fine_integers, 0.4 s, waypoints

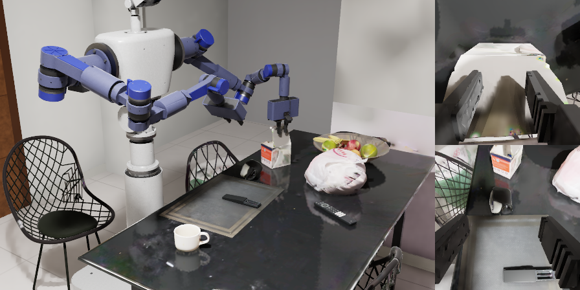R 359 161 314, 0 72 -70, 100 1 0, 49. L 388 521 181, 0 0 -100, -43 -90 0, 29. Camera 1347 -1410 891, -53 78 -34, 83 56 0
35880,16071,31378,-17470,-17552,-7343,4900,38763,52148,18092,-30604,6988,50,2937

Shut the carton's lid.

35880,16073,31380,-17458,-17559,-7364,4965,36804,52956,16840,-30665,6993,-24,3038
